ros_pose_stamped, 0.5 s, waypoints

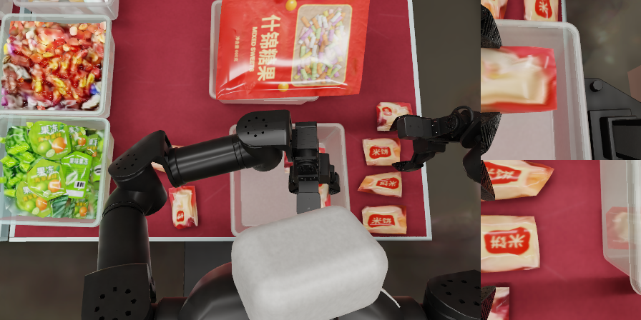R 368 -350 74, 0 31 -95, 100 0 0, 90. L 237 -123 148, -30 -23 -92, 2 97 -25, 63. Camera 151 67 1124, 17 0 -99, 0 -100 0
right_pose: {position: {x: 0.3683, y: -0.3498, z: 0.0737}, orientation: {x: -0.699, y: -0.698, z: -0.112, w: 0.109}}
right_gripper: {position: 0.0895}
left_pose: {position: {x: 0.2374, y: -0.1231, z: 0.1476}, orientation: {x: -0.028, y: -0.980, z: 0.122, w: 0.151}}
left_gripper: {position: 0.0631}

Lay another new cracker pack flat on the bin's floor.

right_pose: {position: {x: 0.3689, y: -0.3501, z: 0.0733}, orientation: {x: -0.700, y: -0.697, z: -0.109, w: 0.109}}
right_gripper: {position: 0.0898}
left_pose: {position: {x: 0.2254, y: -0.1411, z: 0.0336}, orientation: {x: -0.023, y: -0.980, z: 0.122, w: 0.156}}
left_gripper: {position: 0.0583}
